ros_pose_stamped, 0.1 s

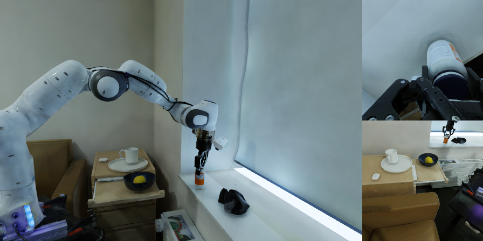R 660 -297 156, -2 14 -99, -97 -23 -2, 50. Camera -217 -859 547, 78 61 -13, 61 -79 -1
pose: {position: {x: 0.6605, y: -0.2968, z: 0.1558}, orientation: {x: -0.782, y: 0.619, z: 0.050, w: 0.049}}
gripper: {position: 0.0495}

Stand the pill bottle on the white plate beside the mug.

pose: {position: {x: 0.6539, y: -0.2929, z: 0.1872}, orientation: {x: -0.784, y: 0.617, z: 0.057, w: 0.047}}
gripper: {position: 0.0089}
